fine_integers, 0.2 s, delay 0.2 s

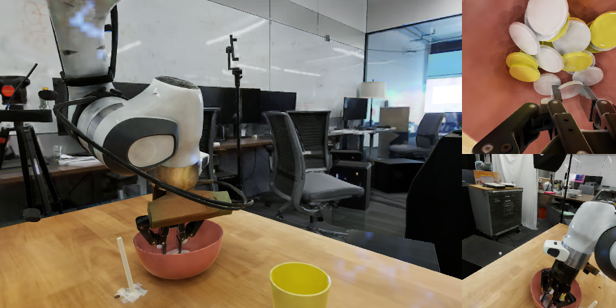R 533 162 21, 10 32 -94, -96 27 -1, 28. Camera 270 -352 296, 63 76 -14, 77 -64 -2
53339,16172,2086,-17207,22670,2900,2803

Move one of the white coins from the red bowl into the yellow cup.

53151,15184,5656,-17538,23201,2459,7
